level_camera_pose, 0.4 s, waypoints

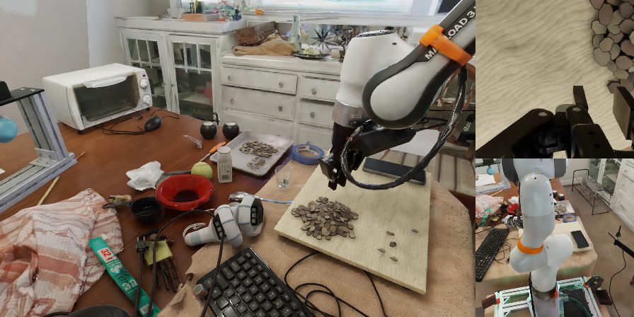R 247 409 571, -1 100 3, -89 1 -46, 27. Camera 501, 0 51 86, 100 0 0
R562602393499600503411501454027

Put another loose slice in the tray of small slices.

R582603365500600501408501461027
